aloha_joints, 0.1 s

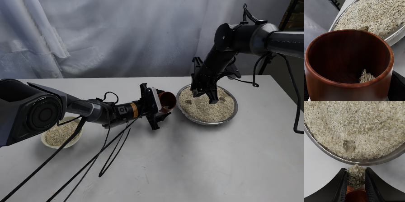R joints 16 121 -98 8 53 87, 473 -152 124, 29 18 -94, -92 -19 -33, 20. L joints -24 143 -82 44 -42 14, 492 -50 56, 55 -78 -30, -73 -27 -63, 75. Camera 17 -12 495, 74 1 -67, 0 -100 -2
[-0.427, 2.502, -1.427, 0.765, -0.729, 0.238, 0.75, 0.281, 2.112, -1.708, 0.133, 0.930, 1.525, 0.20]

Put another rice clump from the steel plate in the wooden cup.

[-0.427, 2.502, -1.427, 0.765, -0.729, 0.238, 0.60, 0.405, 2.074, -1.588, 0.229, 0.733, 1.405, 0.14]
